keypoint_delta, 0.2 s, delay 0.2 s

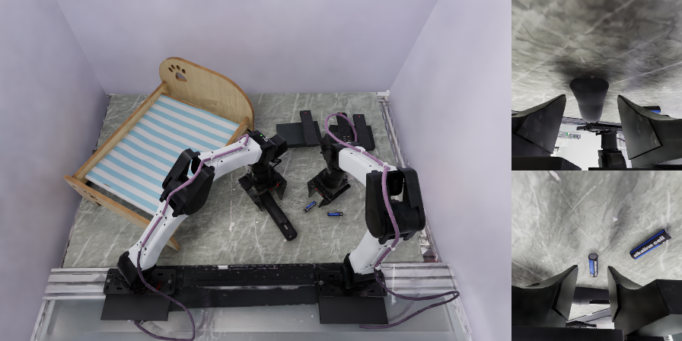R 217 922 429, 1 100 2, 63 1 -78, 41. L 60 937 427, 11 98 -17, 84 0 54, 72. Camera 958, 1 86 50, 100 -2 0

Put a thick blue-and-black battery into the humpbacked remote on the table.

R500500500503500497497500504 L495505505501499491507500498
